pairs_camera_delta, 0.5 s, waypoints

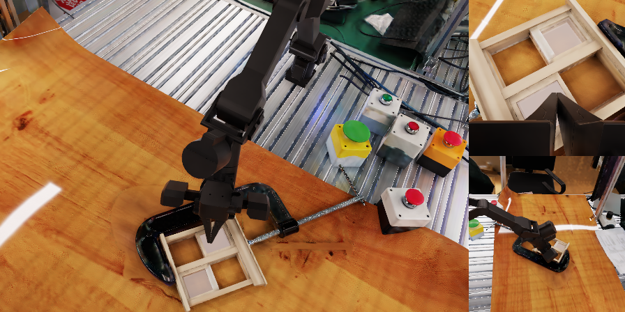R -43 146 714, -15 95 29, -99 -15 -2, 0. Camera 691, 12 -59 -79

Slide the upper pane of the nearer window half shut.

position x=-1 y=+6 z=+8 rotation rx=+0.2 ry=+0.2 rz=+0.0
